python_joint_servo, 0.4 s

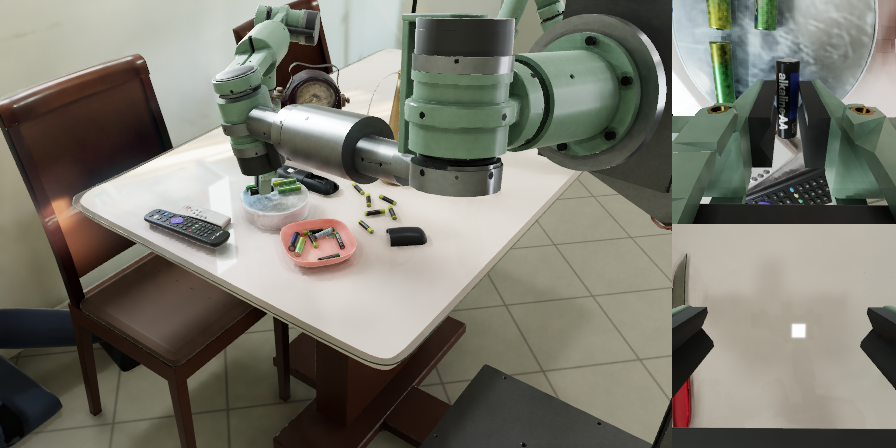R joints 116 -73 -66 -119 26 134 7, 401 -445 116, 26 1 -96, 1 -100 -1, 75. L joints 10 94 -17 -45 -72 83 58, 590 73 85, 9 -1 -100, -87 48 -8, 12. Camera -232 934 777, 50 -67 -55, -80 -60 0
right.servo_j([2.023, -1.269, -1.144, -2.081, 0.446, 2.347, 0.116])
right.gripper.move(0.075)
left.servo_j([0.173, 1.637, -0.298, -0.794, -1.254, 1.446, 1.004])
left.gripper.move(0.012)

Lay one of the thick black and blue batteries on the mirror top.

left.servo_j([0.158, 1.716, -0.294, -0.568, -1.308, 1.386, 1.226])
left.gripper.move(0.008)
